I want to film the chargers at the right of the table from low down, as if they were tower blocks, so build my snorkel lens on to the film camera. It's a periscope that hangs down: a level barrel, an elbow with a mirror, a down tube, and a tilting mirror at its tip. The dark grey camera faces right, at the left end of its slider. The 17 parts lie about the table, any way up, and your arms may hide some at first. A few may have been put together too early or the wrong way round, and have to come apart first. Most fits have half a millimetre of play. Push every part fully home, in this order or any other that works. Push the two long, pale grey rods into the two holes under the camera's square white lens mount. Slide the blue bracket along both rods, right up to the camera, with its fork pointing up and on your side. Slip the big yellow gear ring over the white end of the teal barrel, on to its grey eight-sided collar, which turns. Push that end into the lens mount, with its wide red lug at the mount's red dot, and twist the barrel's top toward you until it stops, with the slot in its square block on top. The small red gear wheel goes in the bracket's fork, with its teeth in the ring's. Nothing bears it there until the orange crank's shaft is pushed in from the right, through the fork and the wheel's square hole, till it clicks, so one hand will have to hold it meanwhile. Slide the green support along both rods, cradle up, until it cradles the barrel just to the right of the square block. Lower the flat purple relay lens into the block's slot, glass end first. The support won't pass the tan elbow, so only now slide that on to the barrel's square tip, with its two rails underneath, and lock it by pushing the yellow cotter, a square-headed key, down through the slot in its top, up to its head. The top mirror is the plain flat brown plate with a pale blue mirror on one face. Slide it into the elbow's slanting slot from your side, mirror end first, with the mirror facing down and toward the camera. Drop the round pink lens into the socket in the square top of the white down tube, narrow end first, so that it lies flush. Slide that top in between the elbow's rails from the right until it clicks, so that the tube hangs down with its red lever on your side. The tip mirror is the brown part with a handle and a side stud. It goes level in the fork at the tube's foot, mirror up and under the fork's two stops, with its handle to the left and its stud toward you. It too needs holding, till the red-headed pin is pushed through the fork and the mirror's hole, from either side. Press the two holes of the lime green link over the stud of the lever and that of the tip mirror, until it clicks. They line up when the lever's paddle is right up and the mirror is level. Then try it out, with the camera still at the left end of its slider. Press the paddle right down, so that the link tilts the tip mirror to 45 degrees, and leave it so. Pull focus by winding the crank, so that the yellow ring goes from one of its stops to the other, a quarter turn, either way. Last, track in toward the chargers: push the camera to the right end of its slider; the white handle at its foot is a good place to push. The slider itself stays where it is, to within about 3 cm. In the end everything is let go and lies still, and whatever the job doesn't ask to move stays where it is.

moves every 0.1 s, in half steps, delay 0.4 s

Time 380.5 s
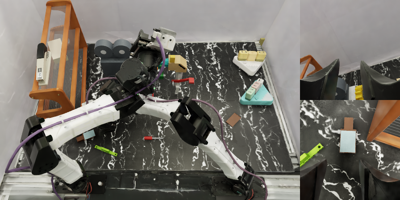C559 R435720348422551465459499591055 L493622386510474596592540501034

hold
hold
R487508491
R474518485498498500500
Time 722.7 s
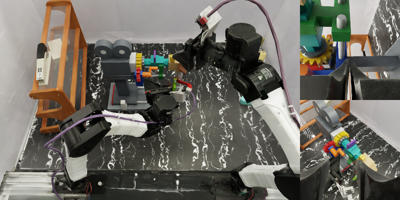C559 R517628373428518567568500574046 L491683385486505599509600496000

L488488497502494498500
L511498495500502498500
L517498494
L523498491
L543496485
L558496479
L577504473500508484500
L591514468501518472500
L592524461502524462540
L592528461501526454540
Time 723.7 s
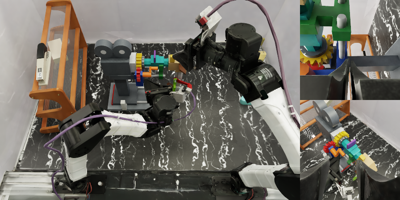C559 R517628373428518567568500574046 L491683385485505599509600496000

L590530460502526447537
L590530458504526443506
L581532453505524439500
L571534450507520437500
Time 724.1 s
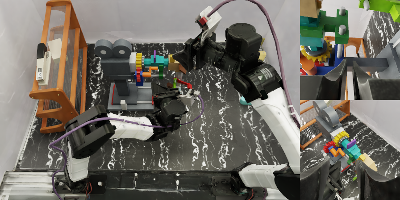C559 R517628373428518567568500574046 L499684380490505599519598497023

L550536448505514437500
L530540448503508437500
L507538455499502438500
L494534460497498438500
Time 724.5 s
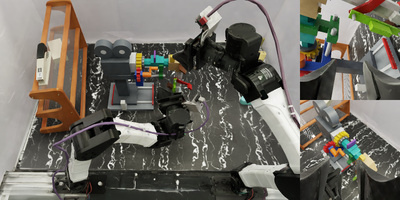C559 R517628373428518567568500574046 L507688374498505600540592497043

L478526468493494438500
L467512474491494437500
L459502478489494437500
L452506483485496437500
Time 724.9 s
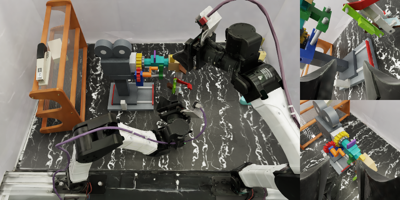C559 R517628373428518567568500574046 L508694368500503600562579497043

L443520490483498442500
L433532497480498446500
L430540500480502450500
L434538499480504452500
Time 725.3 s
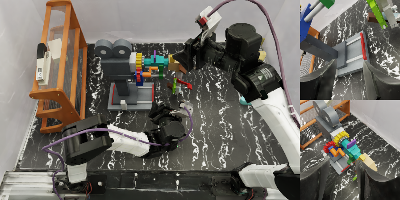C559 R517628373428518567568500574046 L503696366497507600579561499043

L455534495484508462500
L459532497486508463500
L459532497488510465500
L449534498486508467500
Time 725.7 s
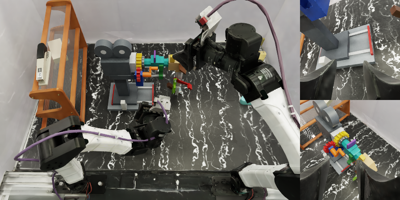C559 R517628373428518567568500574046 L487698366493514599594535501043

L472522499491508471500
L488512499493510473500
L494518499494512481500
L488520497494512483500
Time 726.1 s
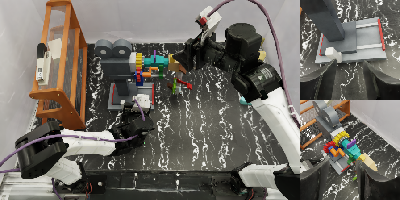C559 R517628373428518567568500574046 L477701366494520598598522502043

L492512499496510482500
L504506500498510482500
L510504501498510484500
L508506501498510486500
